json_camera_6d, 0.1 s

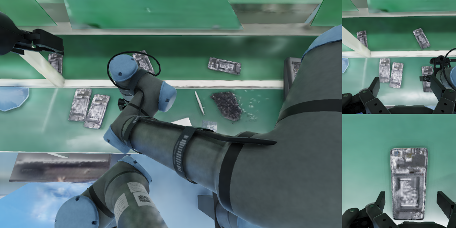R -128 -6 766, 1 39 92, 100 1 -1, 87. L -302 -149 425, -1 -9 100, 100 1 1, 88. Camera 749, -1 -39 -92
{"right": {"position": [-0.128, -0.006, 0.766], "rotation": [0.010, -0.921, 0.390, 1.000, 0.007, -0.009], "gripper": 0.087}, "left": {"position": [-0.302, -0.149, 0.425], "rotation": [0.010, -0.996, -0.092, 1.000, 0.009, 0.007], "gripper": 0.088}}

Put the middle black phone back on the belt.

{"right": {"position": [-0.128, 0.001, 0.781], "rotation": [0.009, -0.921, 0.390, 1.000, 0.006, -0.009], "gripper": 0.088}, "left": {"position": [-0.302, -0.149, 0.425], "rotation": [0.010, -0.996, -0.092, 1.000, 0.009, 0.007], "gripper": 0.088}}
